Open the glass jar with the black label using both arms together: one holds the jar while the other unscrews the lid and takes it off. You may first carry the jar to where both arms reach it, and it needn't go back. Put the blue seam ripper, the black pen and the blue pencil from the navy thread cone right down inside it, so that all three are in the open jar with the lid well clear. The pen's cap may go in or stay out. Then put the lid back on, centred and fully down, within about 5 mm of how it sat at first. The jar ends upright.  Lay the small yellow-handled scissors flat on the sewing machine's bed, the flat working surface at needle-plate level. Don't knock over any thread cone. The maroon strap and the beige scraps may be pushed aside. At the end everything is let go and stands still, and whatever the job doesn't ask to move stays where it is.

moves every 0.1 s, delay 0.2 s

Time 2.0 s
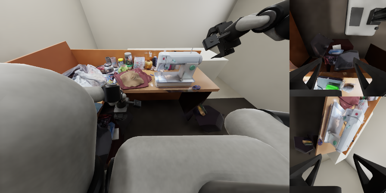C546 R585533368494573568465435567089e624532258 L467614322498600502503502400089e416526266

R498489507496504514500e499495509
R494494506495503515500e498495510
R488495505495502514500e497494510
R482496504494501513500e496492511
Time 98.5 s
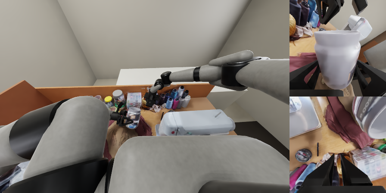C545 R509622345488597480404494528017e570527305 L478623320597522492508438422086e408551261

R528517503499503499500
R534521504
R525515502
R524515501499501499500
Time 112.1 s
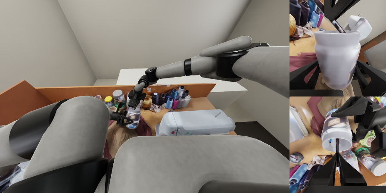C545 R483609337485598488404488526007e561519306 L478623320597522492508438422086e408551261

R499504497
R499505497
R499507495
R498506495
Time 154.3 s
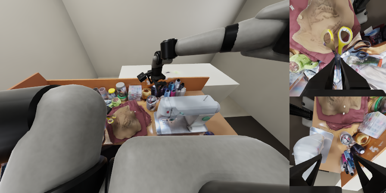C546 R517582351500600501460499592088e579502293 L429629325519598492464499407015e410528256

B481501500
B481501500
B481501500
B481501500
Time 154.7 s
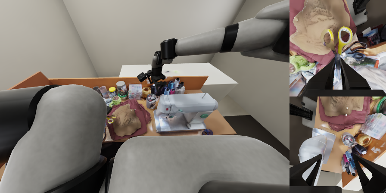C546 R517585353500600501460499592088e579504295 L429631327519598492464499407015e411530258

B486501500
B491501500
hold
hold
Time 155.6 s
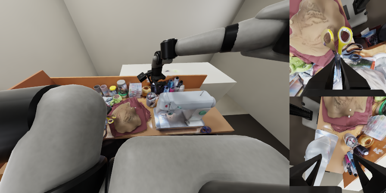C546 R518586351500600501459499591088e580506294 L431633324519598493465500406015e412532255

L520500498502498497490
L520500498503498496490
L528501497504496495490
L538502494504497493490
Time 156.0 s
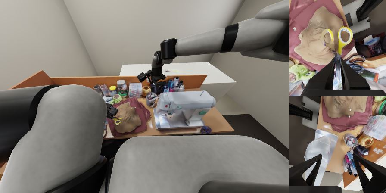C546 R518586351500600501459499591088e580506294 L443634323527596498468506405015e412531255

L522500497503498496490
L521501497503497496490
L529501497504496495490
L539502493504497493490
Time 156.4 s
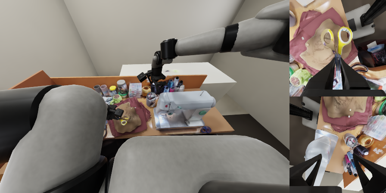C546 R518586351500600501459499591088e580506294 L454634321533594504473513405015e412531254

L524502496502498495490
L523502497503498496490
L528502497504497495490
L539502493504498493490
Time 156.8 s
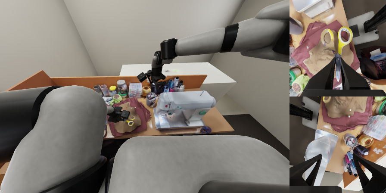C546 R518586351500600501459499591088e580506294 L465635320539592509478519404015e412534254

L524501496503499495490
L523501497503498496490
L529502497504497495490
L540502494504497493490
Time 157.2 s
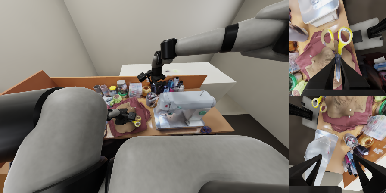C546 R518586351500600501459499591088e580506294 L477636318545588515483525405014e412538255

L525501496503498495490e504507507
L524501497503498497490e505506509
L527499504506497498490
L538497504508497496490
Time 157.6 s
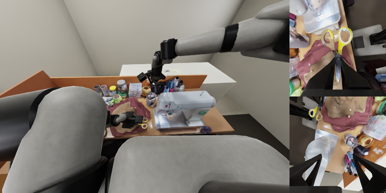C546 R518586351500600501459499591088e580506294 L488638314550585518488528405014e413543257

L527499497504499496490
L525502496503498498490
L529502498505497501490e510518514
L541501494505497499490e515525518
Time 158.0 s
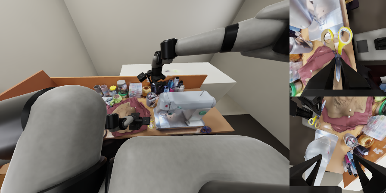C546 R518586351500600501459499591088e580506294 L499638315551582526493535406014e415550260

L526497501504499499490
L522498507506498500490
L527503501506497501490
L540503495505497499490
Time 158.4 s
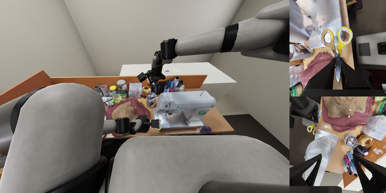C546 R518586351500600501459499591088e580506294 L510639313550581532496539408014e419558265

L527501495503498499490e516518513
L525501500504498500490e518517514
L528502504506496501490
L539499503507496499490
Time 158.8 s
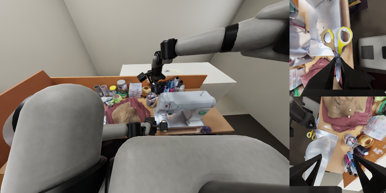C546 R518586351500600501459499591088e580506294 L522640311549579537499543410014e425568269

L540501500504491500490
L534502505504487502490
L527499505503489500490
L522497507503491499490
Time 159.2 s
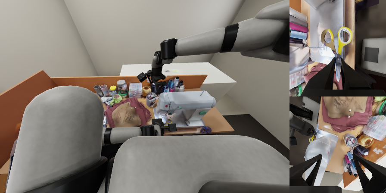C546 R518586351500600501459499591088e580506294 L532643313542578546505549413014e436580273

L516500509503491501490
L515500508503491501490e527523489
L514498507503493500490e524519488
L510501504501495500490
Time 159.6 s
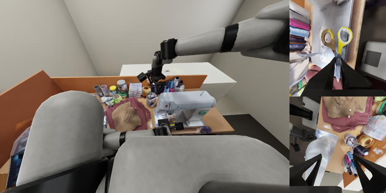C546 R518586351500600501459499591088e580506294 L541643315532577555517553417014e450593271

L506501503500496501490
L504500504
L504502504
L502503506e506506492
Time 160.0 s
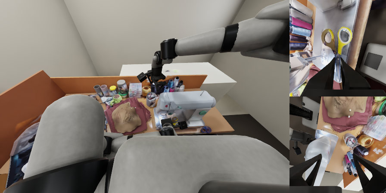C546 R518586351500600501459499591088e580506294 L545643316528577558522553418014e457598269

L502504505501498500490e506507491
L504505502
L503505500
L501504499
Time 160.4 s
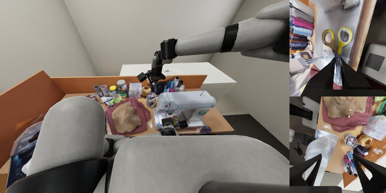C546 R518586351500600501459499591088e580506294 L546644318527576560523555420014e459600267

L501502499
L501502499
L501503499
L500503499
L500502499
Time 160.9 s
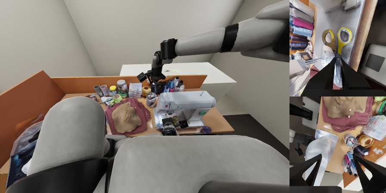C546 R518586351500600501459499591088e580506294 L547644319527576560523555420014e460600267

hold
hold
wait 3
L500500498500500500519
L500500499500500500519
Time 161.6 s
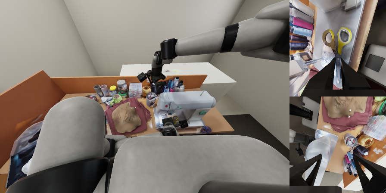C546 R518586351500600501459499591088e580506294 L547645319527575560524555420014e460600267

L499499500500499500516
hold
hold
L500501498
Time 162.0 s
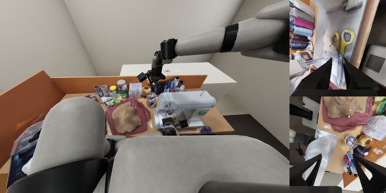C546 R518586351500600501459499591088e580506294 L547644319527575560525555420030e460601267

L500501498
L495490489
L489479480
L479476479499505500500
L472478487499508498500
